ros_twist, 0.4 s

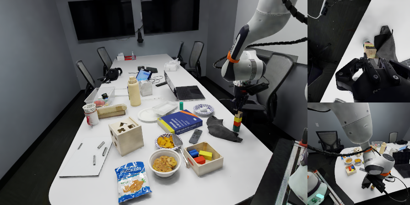R 359 -369 129, 0 0 -100, 26 97 0, 29. Camera 91 546 618, 66 -62 -42, -71 -70 -9

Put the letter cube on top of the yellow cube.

twist: {linear: {x: 0.002, y: -0.002, z: -0.001}, angular: {x: -0.01, y: 0.00, z: 0.00}}
gripper: {position: 0.052}
